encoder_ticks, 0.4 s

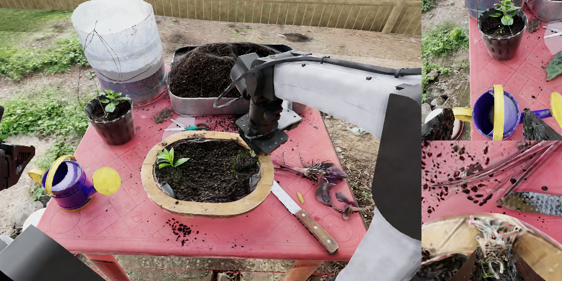R joints 25 99 79 -60 8 76, 329 -103 113, 21 -6 -98, -78 -61 -13, 21. L joints 64 53 54 -57 51 58, 209 355 240, 84 -4 -53, -12 -98 -12, 54. Camera -75 -5 574, 68 2 -73, 3 -100 -1
2331,3171,2943,1368,2140,2918,21,2774,2654,2658,1400,2628,2705,54

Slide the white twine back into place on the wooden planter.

2327,3167,2937,1376,2140,2913,40,2774,2654,2658,1400,2628,2705,55
